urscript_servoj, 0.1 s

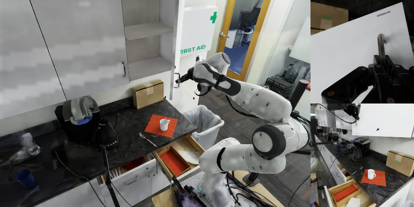R joints 7 -47 -16 -143 20 140 -41, 469 -35 779, 69 31 -65, -38 92 3, 11. Camera -352 551 1360, 71 -36 -61, -46 -89 0
servoj([0.1214, -0.8244, -0.2854, -2.5011, 0.3540, 2.4371, -0.7237])
rq_move(224)

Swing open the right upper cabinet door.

servoj([0.0945, -0.8963, -0.3758, -2.5172, 0.3223, 2.3692, -0.8263])
rq_move(255)
